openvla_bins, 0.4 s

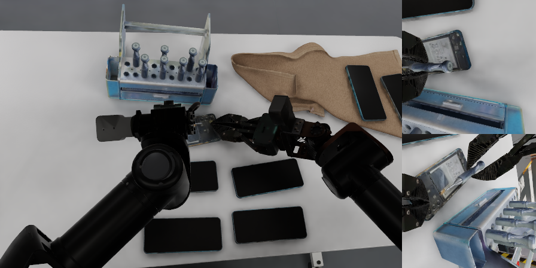R 36 -21 972, -85 -16 50, 40 -82 42, 0. L -55 -21 913, 4 -2 100, -6 -100 -2, 13. Camera 889, 15 -39 -91

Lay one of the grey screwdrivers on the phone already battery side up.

128 128 128 128 128 128 0 130 131 135 121 137 111 0
